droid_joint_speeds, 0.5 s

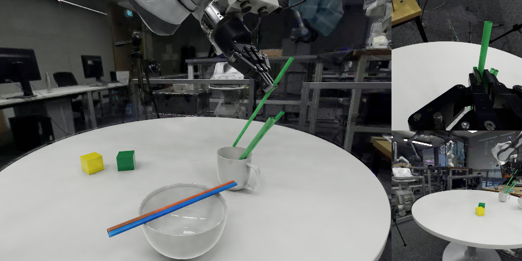R joints -27 28 10 -91 -50 106 -68, 579 -373 271, -25 -65 -72, -94 35 2, 8. Camera 76 -451 317, 86 43 -28, 44 -90 -2

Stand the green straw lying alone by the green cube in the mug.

[0.02, 0.14, -0.02, -0.01, -0.05, 0.10, 0.12, 0.91]
